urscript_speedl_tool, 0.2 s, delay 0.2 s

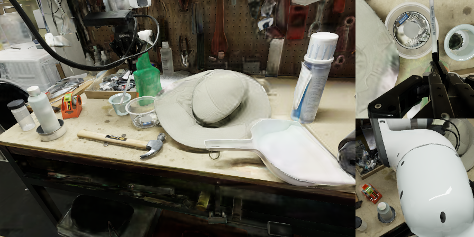R -170 257 697, 2 100 -6, -91 4 41, 6. Camera 437, -5 56 83, 100 8 0

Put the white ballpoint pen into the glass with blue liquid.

speedl(in_tool([-0.052, 0.117, 0.010, 0.10, 0.03, -1.23]), a=5)
rq_move(254)
